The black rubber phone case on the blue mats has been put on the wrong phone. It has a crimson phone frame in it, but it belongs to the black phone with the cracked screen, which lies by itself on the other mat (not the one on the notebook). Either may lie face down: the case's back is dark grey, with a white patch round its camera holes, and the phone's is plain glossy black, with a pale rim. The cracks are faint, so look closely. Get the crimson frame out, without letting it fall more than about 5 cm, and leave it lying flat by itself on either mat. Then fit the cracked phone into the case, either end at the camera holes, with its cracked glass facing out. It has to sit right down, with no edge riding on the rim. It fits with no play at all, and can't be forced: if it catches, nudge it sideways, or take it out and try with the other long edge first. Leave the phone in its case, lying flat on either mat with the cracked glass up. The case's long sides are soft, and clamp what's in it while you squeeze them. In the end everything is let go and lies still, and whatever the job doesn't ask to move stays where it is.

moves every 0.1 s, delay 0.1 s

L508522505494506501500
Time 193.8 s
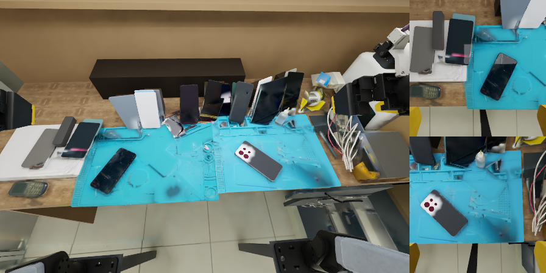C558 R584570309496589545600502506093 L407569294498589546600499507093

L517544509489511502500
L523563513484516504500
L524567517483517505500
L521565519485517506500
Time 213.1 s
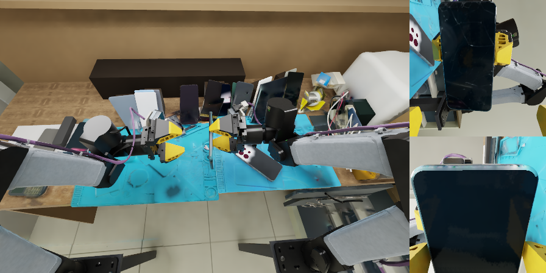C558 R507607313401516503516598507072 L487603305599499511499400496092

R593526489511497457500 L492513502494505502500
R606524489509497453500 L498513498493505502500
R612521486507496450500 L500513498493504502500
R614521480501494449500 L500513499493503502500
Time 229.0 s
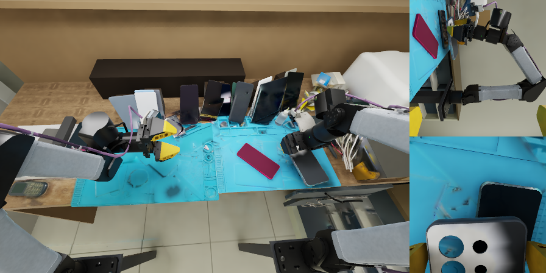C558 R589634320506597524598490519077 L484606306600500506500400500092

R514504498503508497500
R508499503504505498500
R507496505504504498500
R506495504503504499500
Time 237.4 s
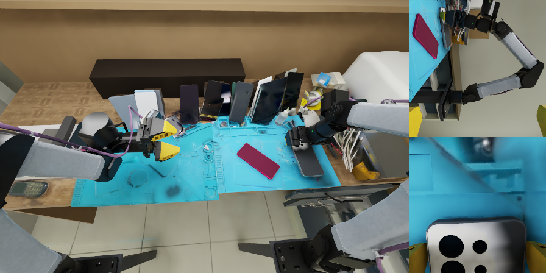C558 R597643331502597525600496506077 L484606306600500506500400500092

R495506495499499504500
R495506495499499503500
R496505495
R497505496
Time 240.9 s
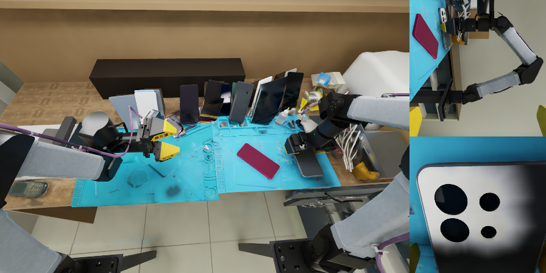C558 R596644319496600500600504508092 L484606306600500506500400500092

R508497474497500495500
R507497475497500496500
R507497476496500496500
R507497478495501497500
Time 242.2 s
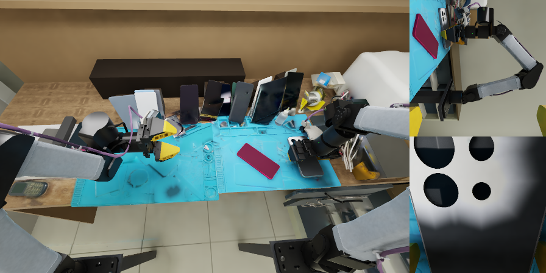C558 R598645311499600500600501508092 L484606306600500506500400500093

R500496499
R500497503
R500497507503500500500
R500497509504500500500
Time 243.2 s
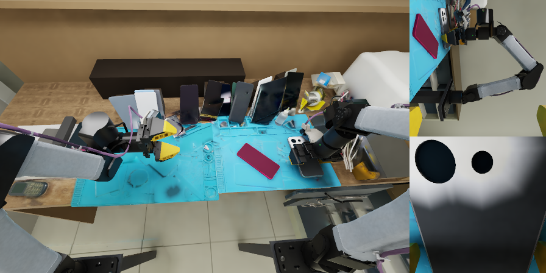C558 R598644309500600496600501508092 L484606306600500506500400500093

R501499507
R501499506
R501499505
R501499504
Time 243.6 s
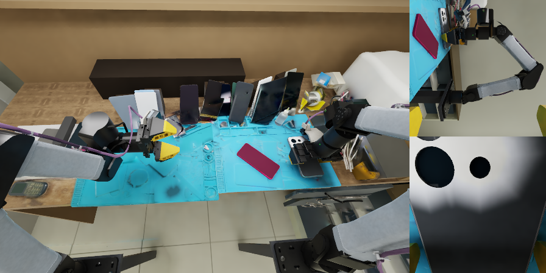C558 R598644310500600498600500508092 L484606306600500506500400500093

R501499503
R501499502
R501499502
R501499502
R501499501501500500494
R500500501500500500494
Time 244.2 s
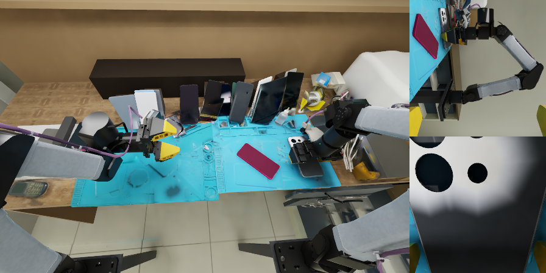C558 R598644311500600499600500508090 L484606306600500506500400500093

R500500500500500500487
R500500500500500500487
R500500499500500500487
R500500499500500500487
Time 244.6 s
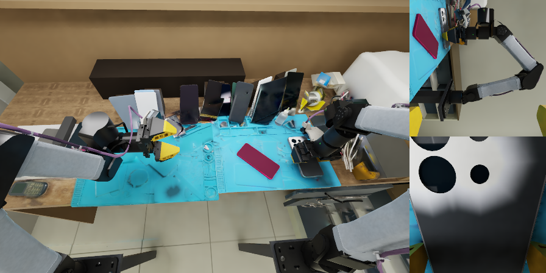C558 R598644311500600499600500508077 L484606306600500506500400500093

R500500500500500500494
R500500500500500500494
R498481499500500501494
R495463499500499502504
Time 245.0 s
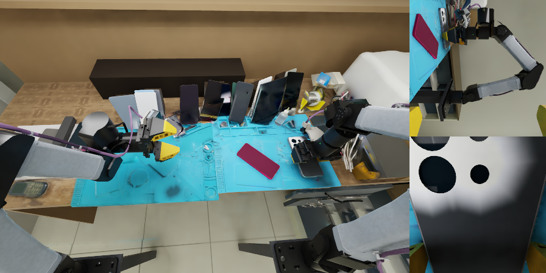C558 R598644311500600499600500508077 L484606306600500506500400500093

R474453496501498511500
R453452491502497520500
R427462483501496532500
R410470477499495540500
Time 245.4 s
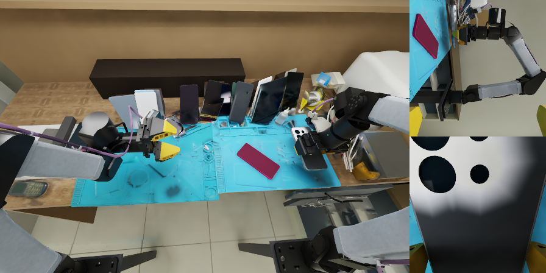C558 R593631313493600506599506510077 L484606306600500506500400500093

R403472477500495544500
R400472476500495546500
R399471475500495547500
R400469477500495547500
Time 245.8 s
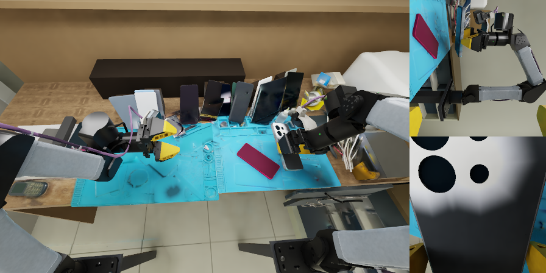C558 R568623309459591508590539517076 L484606306600500506500400500093

R402468481500496548500
R404466488500497548500
R405466492497498549500
R407465494495498549500
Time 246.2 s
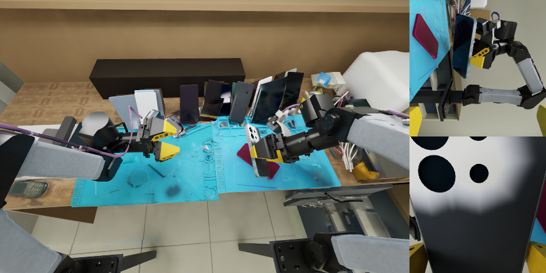C558 R540618301428569503569570519076 L484606306600500506500400500093

R409464495491498549500
R411460496489497549500
R410456498488496549500
R403458494485495552500
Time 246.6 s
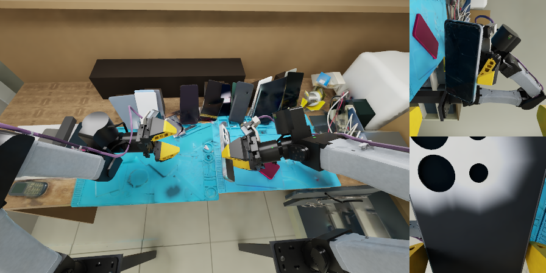C558 R516615299409542501541590510076 L484606306600500506500400500093

R418465490487493544500
R433467484490492538500
R448466481494492533500
R462466481498493528500
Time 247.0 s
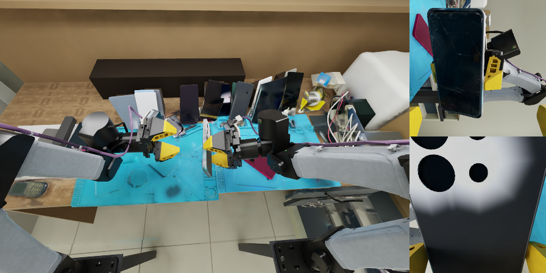C558 R502614301403523499523597499076 L484606306600500506500400500093

R475469483501494523500
R487473487504495517500
R496477493507497512500
R499483496507498509500
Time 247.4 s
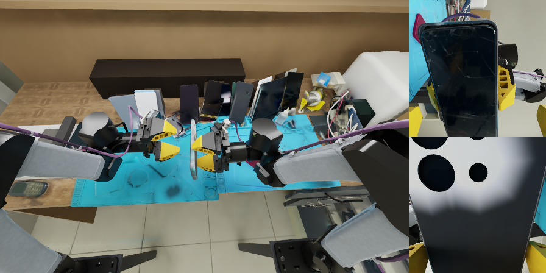C558 R494609298400507495507599493076 L484606306600500506500400500093

R500490495507498506500
R500494495506498505500
R500497494506498504500
R500498495505498503500
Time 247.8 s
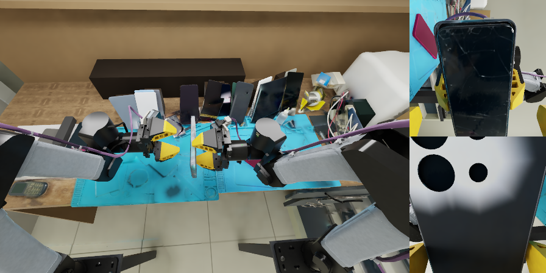C558 R494606298400503495503600494076 L484606306600500506500400500093

R500497495505498503500
R500495496505498502500
R499496497504499502500
R500498498
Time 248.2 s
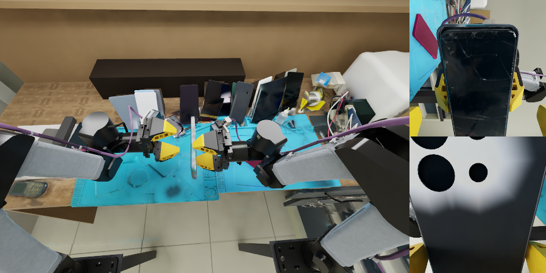C558 R494606297400501493501600498076 L484606306600500506500400500093

hold
hold
hold
hold
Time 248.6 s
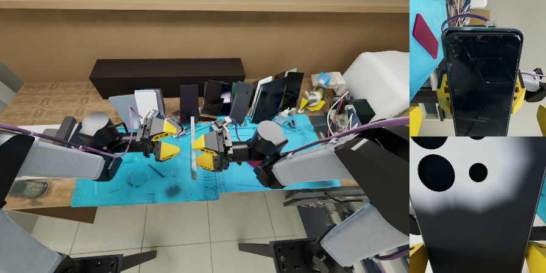C558 R494605296400500493500600499076 L484606306600500506500400500093

L506499499
L512499498
L515499497
L513499498
L512499499
L511499501
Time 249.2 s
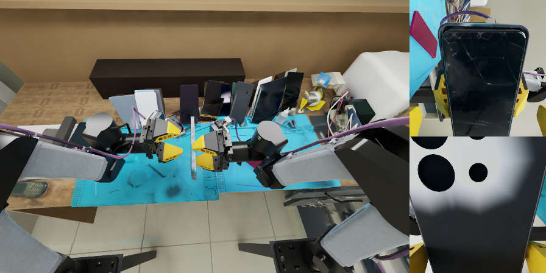C558 R494605296400500493500600500076 L486606305600500505500400500093

L512499500
L513498500
L513498501
L511498501
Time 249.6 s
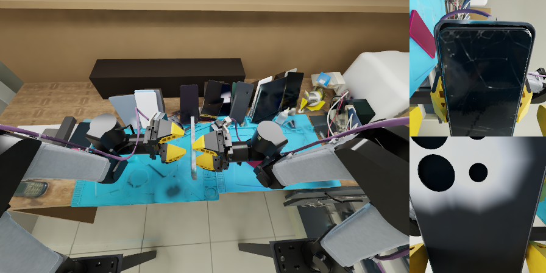C558 R494605296400500493500600500076 L489606305600500505500400501093

L508498502
L506498503
L505498503
L505498503
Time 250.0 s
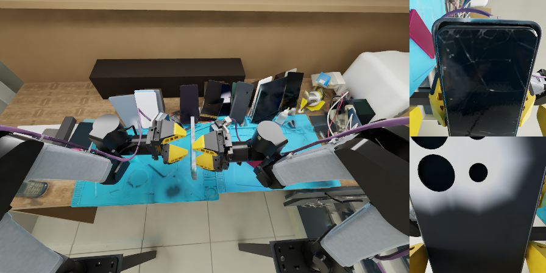C558 R494605296400500493500600500077 L490606304600500506500400501093

L505497502
L504497502
L503497503
L501496503
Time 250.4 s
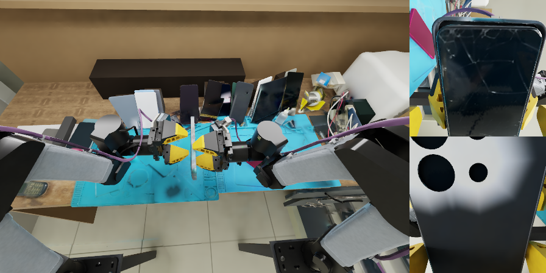C558 R494605296400500493500600499077 L491606304600500506500400502093

L501497502
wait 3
L503499500
L505499500
L507499500
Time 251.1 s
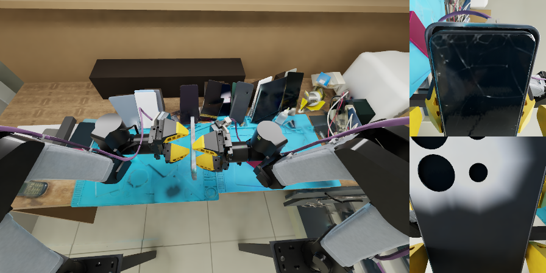C558 R494605296400501493501600499077 L492605305600500506500400501093

L507501501
L507502502
L507502502
L505504502
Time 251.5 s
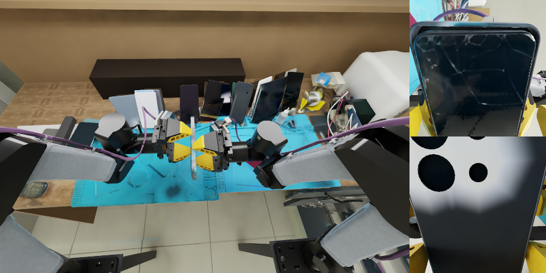C558 R494605296400501493501600499077 L494604305600500506500400499093

L503505501
L501505502
L500506502
L500505501
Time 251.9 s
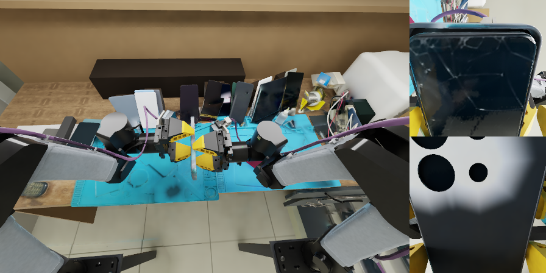C558 R494605296400501493501600499077 L495604305600500506500400499093

L500505501
L500505501
L500504500
L500502500
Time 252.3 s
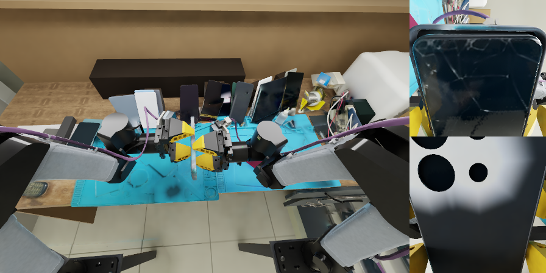C558 R494605296400501493501600499077 L495605305600500506500400500093

hold
hold
L500500500501500500494
L500500500501500500494
L500500500500500500487
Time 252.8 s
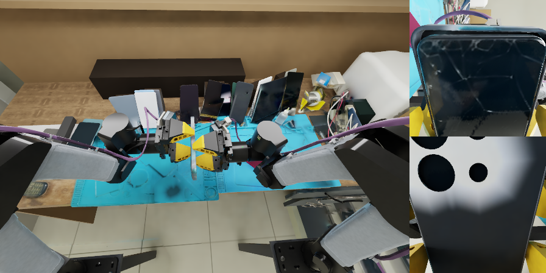C558 R494605296400501493501600499077 L495605305600500507500400500087

L500500500500500500487
L500500500500500500487
L500500500500500500487
L500500500500500500494
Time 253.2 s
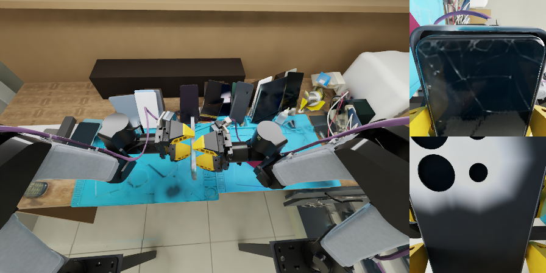C558 R494605296400501493501600499077 L495605305600500507500400500076

L500500500500500500494
L500500500500500500494
L500500500500500500504
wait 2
R500499500500500500517
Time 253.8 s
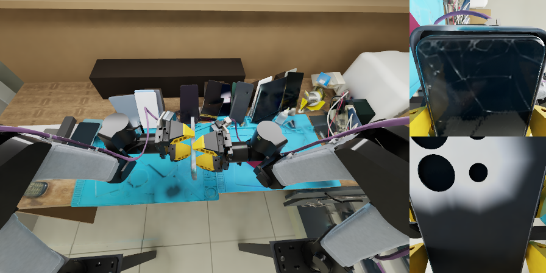C558 R494605296400501493501600499076 L495605305600500507500400500076

R500499500500500500517
R500499501500500500512
R500499500 L500497500
R499499500 L500496499
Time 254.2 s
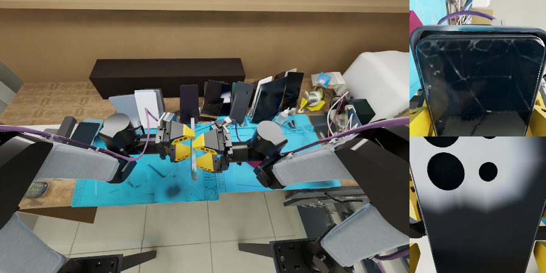C558 R494605296400501493501600499092 L495606305600501507501400502076

L500496499
R508499509 L490496499502500501500
R517499517 L481497498503500502500
R523499523 L474500497506499511500
R525499526 L468502495509499519500
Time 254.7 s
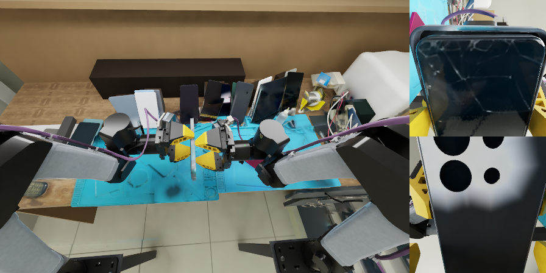C558 R498605300400500495500600499092 L493608307600504508504400500076

R524501523499497500500 L466505491510499528500
R523506521498496499500 L468511490510500533500
R515510512496495498500 L467521491507499538500
R507512505495495498500 L463527489504498542500
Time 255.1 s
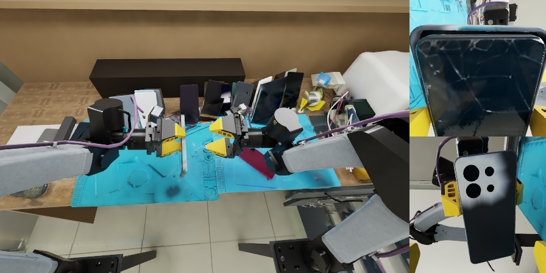C558 R505602308400499497498600504092 L486607307596524513525404489076

R501513499494495498500 L459528486500498544500
R500513499494496498500 L458526484497499543500
R499513500494497498500 L458526483493499541500
R499511501494498498500 L459525483489498540500
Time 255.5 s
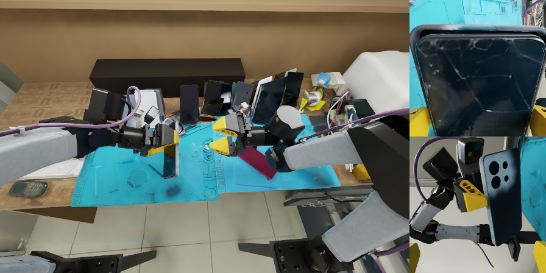C558 R506602308400499494498600504092 L476615308578561518563423488076

R499510501495499498500 L461523484487497539500
R500507501496499498500 L461524485486496539500
R500504501497500499500 L462529483484496539500
R500503501 L460531482482495540500
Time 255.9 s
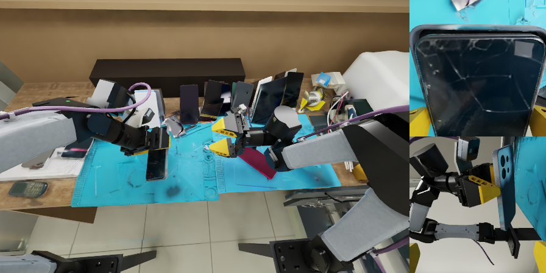C558 R506604308400500492500600500092 L465622307544589515590456496076

R500502500 L461529483483494538500
L462525484484494536500
L468521485487494528500
L472519484489494522500
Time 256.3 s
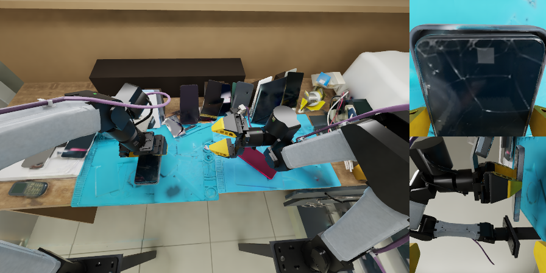C558 R506605308400500492500600499092 L458630307516599507599484500076

L479517485491494514500
L486516486493495509500
L490512486493495506500
L492510486493496504500
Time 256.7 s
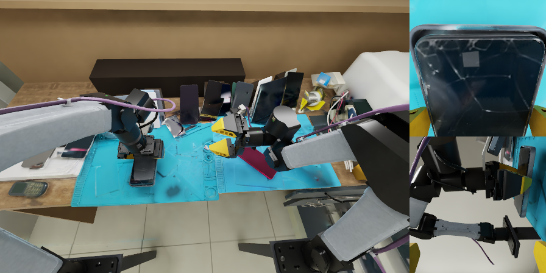C558 R506605308400500492500600499092 L454634307503600504600497503076

L493508485494496503500
L494507486494496503500
L494507486494496503500
L494507485494496503500
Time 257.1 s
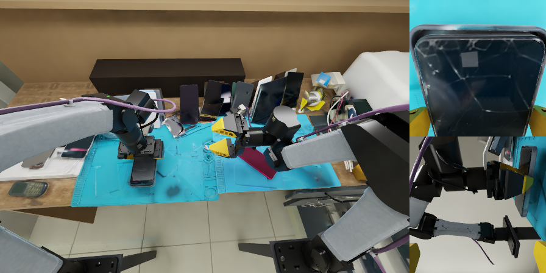C558 R506605308400500492500600499092 L453635307503600504600497503076

L494507485494497503500
L495505487494498502500
L496503490495499502500
L497501493497500501500
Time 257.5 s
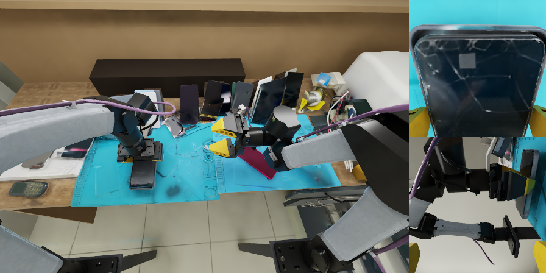C558 R506605308400500492500600499092 L453636304501600500600499506076

L498500495
L498499497
L499499498
hold
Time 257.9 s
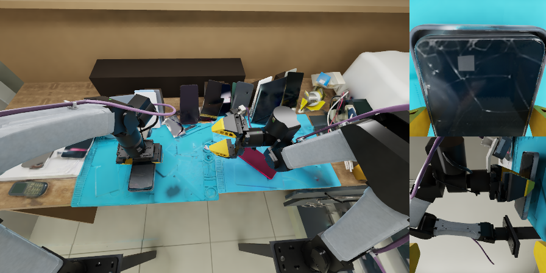C558 R506605308400500492500600499092 L452637303500600499600500506076

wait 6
L500498501
L500498501
L500504501
L501508501
L501510501
L502510505
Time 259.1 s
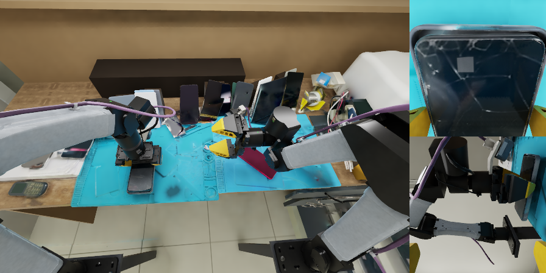C558 R506605308400500492500600498092 L451638301499600496600501506076

L503511508
L504512509503500499500
L504511509
L503512508
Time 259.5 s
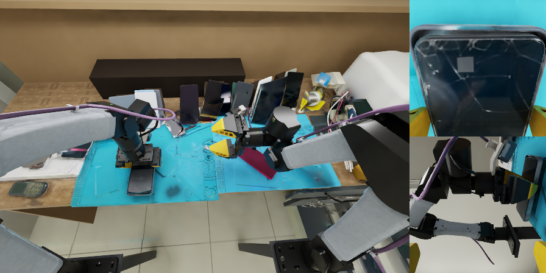C558 R506605308400500492500600498092 L451639301499600497600501506076

L503514508
L502513507
L503511507
L503509507
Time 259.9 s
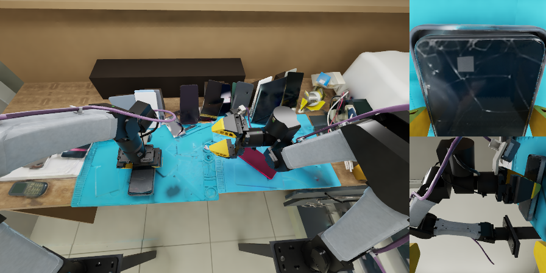C558 R506605308400500492500600498092 L451641301500600497600501506076

L503508507
L502507507
L502507506
L502506505
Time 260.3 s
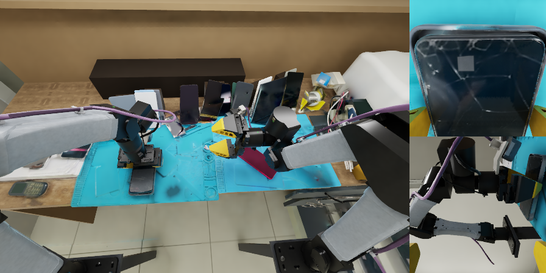C558 R506605308400500492500600498092 L452642302500600497600500506076

L502504504
L501504504
L501504503
L501504503
L501503503
L501503503
L501503503
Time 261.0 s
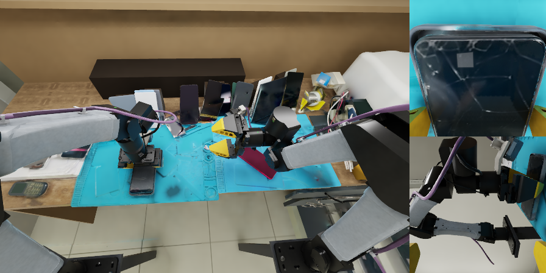C558 R506605308400500493500600498092 L452642302499600497600501506076

L502502503
L502502502
L502502502
L502502503
L502502502
L502502503
L502502503
L502502502
L502502503501500499517
L502502503501500499517
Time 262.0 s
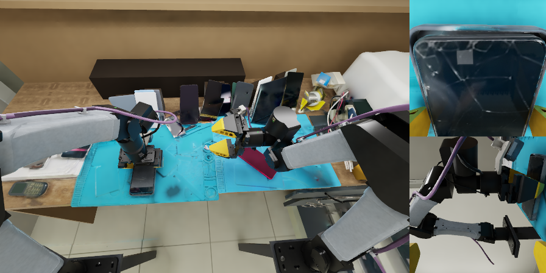C558 R506605308400500493500600499092 L452643302499600497600501506079

L501500502500500499511
L500500500500500500500
L500500500
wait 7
L500486488
L500472477499500499500
L499472477
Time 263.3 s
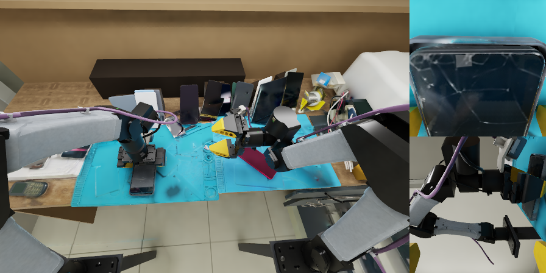C558 R506605308400500493500600499092 L452644303499600499600501506092

L499473481
L499478485
L497484485497499500500
L497485484497499500500
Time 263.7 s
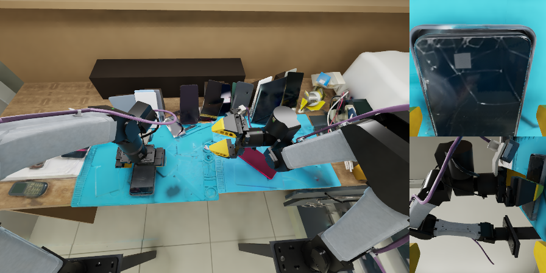C558 R506605308400500493500600499092 L452641302500600501600500505092

L497485484497499500500
L498486486497499500500
L498489489
L499495492
